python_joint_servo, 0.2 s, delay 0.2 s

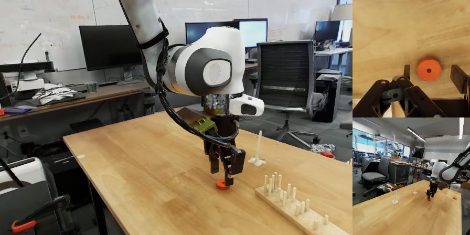R joints -2 34 4 -121 -4 153 14, 566 23 32, -3 1 -100, 17 99 1, 57. Camera 210 -357 357, 50 81 -31, 84 -54 -7
arm.servo_j([-0.037, 0.591, 0.069, -2.104, -0.071, 2.673, 0.248])
arm.gripper.move(0.057)

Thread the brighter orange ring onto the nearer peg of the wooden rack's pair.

arm.servo_j([-0.016, 0.640, 0.049, -2.083, -0.088, 2.727, 0.268])
